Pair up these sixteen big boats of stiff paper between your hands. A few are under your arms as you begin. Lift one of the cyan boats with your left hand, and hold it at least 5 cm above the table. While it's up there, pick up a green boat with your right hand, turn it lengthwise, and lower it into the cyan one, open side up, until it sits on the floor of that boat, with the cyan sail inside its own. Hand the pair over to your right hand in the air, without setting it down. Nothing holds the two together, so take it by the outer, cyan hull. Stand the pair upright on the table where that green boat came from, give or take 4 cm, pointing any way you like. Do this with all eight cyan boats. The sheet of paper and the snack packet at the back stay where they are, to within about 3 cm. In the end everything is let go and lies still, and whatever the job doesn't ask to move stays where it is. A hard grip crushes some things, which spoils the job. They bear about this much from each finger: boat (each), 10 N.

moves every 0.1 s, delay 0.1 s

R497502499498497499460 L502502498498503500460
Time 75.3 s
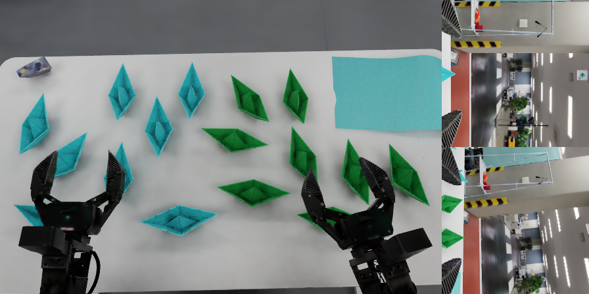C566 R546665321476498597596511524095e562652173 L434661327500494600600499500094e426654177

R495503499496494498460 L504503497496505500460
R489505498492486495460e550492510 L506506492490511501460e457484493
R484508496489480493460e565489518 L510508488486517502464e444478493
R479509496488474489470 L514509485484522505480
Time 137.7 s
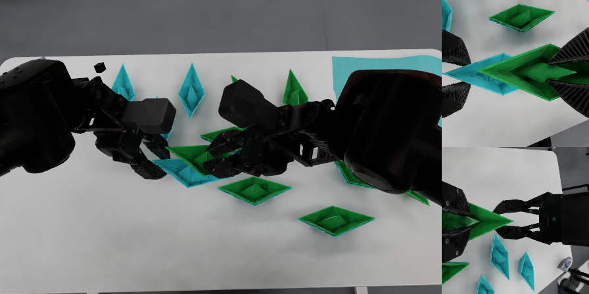C566 R489664316435574516524500597016e596617263 L468685320539592492479500402021e389605263

R485509503
R486514502
R487518502
R492518500
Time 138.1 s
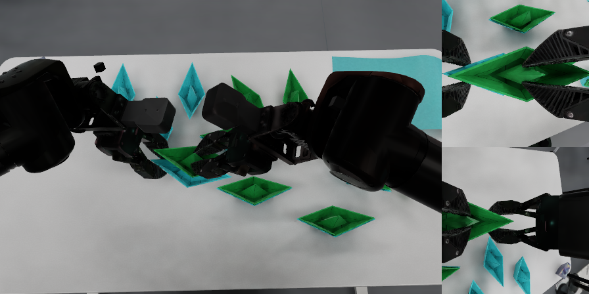C566 R483668317434574515521499598016e592618265 L468685320539592492479500402021e389605263

R495514499
R497507501
R498502500
hold
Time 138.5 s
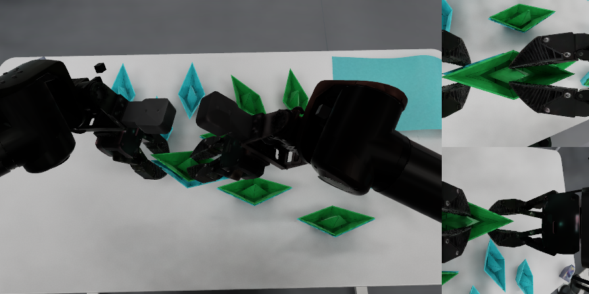C566 R482673317435574514521500598016e590620265 L468685320539592492479500402021e389605263

hold
R499502501
R498505501500501501500
R497512501500502501500
R496516500500502502500
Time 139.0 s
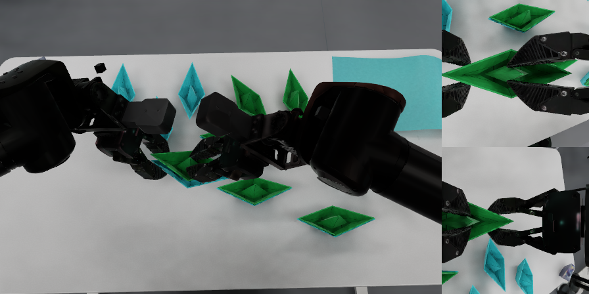C566 R481674318434574516522499597016e590621264 L468685320539592492479500402021e389605263

R497516499
R500514499
R500508500
R500505499
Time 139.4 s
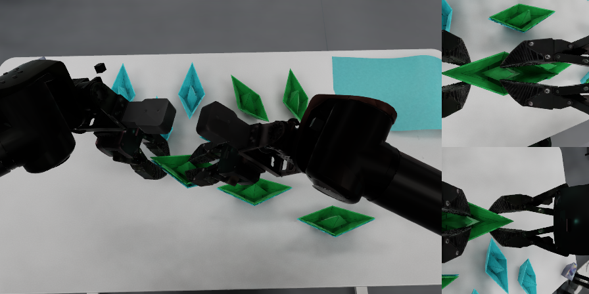C566 R480680318433573517524499597016e590624263 L468685320539592492479500402021e389605263

R500502500
R500502500
R500501500499500500540
R500501499499500500540
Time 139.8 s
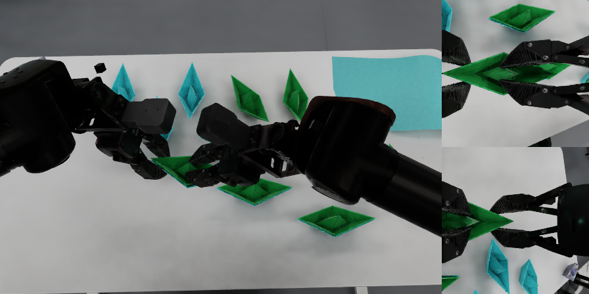C566 R480681318433573516524500597020e590624262 L468685320539592492479500402021e389605263

R500500499500500500540
R499500500500500500535
R499501500500500500523
R499503500500500501514
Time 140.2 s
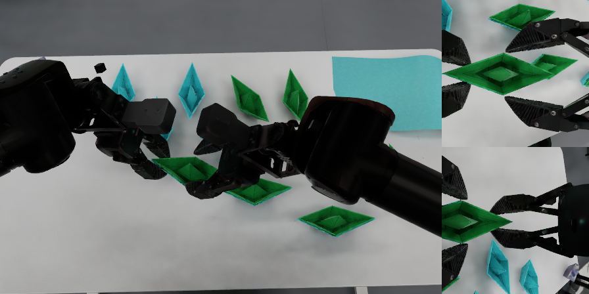C566 R480681317433573516524500597072e590624262 L468685320539592492479500402021e389605263

R497509501500500501505
R496516500500500501500
R494518499
R494519498
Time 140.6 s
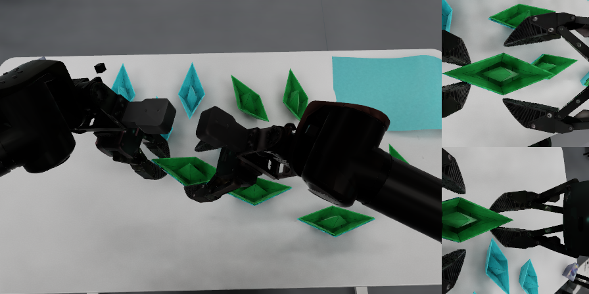C566 R478685318432571517524499597077e589626262 L468685320539592492479500402021e389605263

R496511499499500500495
R499504498499500500495
R500500500500500501495
R500500500500500501491
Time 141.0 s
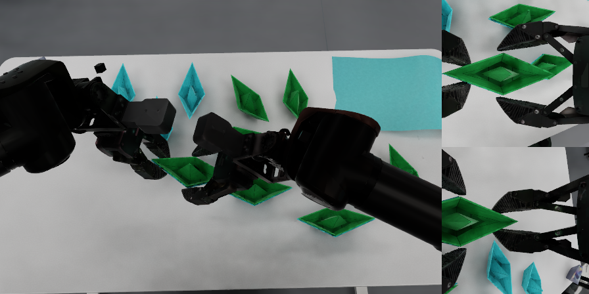C566 R477688318432571517524500597073e588627262 L468685320539592492479500402021e389605263

R501501500500500500491
R501500500500500500493
hold
hold
